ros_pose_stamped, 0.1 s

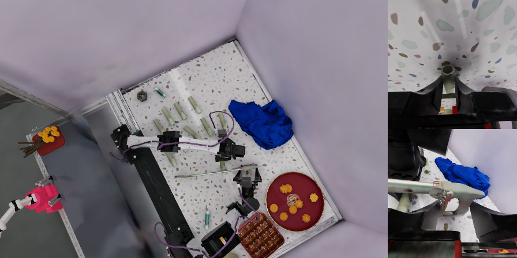R 462 -143 108, 57 82 -5, 78 -51 36, 70. L 382 -36 19, 2 0 -100, 91 -41 2, 25. Camera 219 -13 1434, 9 13 -99, 84 -54 0
right_pose: {position: {x: 0.4620, y: -0.1426, z: 0.1080}, orientation: {x: -0.568, y: -0.449, z: -0.659, w: 0.203}}
right_gripper: {position: 0.0697}
left_pose: {position: {x: 0.3823, y: -0.0361, z: 0.0188}, orientation: {x: 0.841, y: 0.542, z: 0.010, w: 0.004}}
left_gripper: {position: 0.0253}

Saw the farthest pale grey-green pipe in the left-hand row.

right_pose: {position: {x: 0.4765, y: -0.1503, z: 0.1011}, orientation: {x: -0.562, y: -0.458, z: -0.663, w: 0.188}}
right_gripper: {position: 0.0304}
left_pose: {position: {x: 0.3802, y: -0.0357, z: 0.0158}, orientation: {x: 0.842, y: 0.540, z: 0.008, w: 0.001}}
left_gripper: {position: 0.0000}
